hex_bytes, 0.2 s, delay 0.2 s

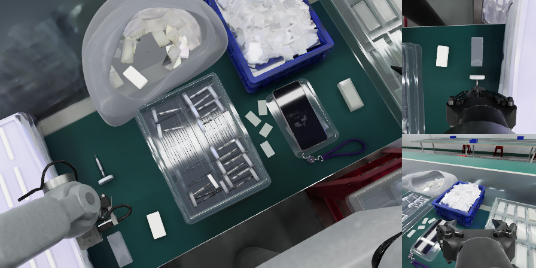R 428 928 371, -64 57 51, 62 0 78, 89. L -232 1097 43, 0 100 0, -89 0 -46, 5. Camera 1144, 0 98 20, 100 0 0

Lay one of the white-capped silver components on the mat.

800800800800800800000805805825800800800FFF
